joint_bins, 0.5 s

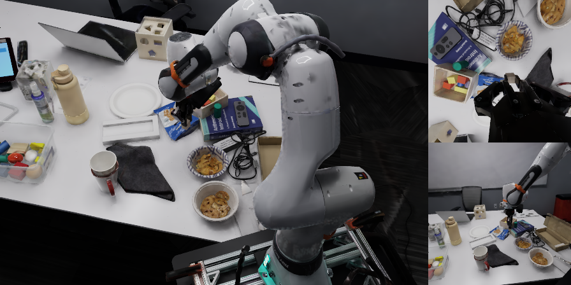R joints -5 32 19 -113 -16 142 -19, 586 137 162, -3 -1 -100, -67 75 1, 26. Camera -365 333 1159, 62 -20 -76, -29 -96 1

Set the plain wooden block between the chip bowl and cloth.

142 118 131 109 127 137 148 1
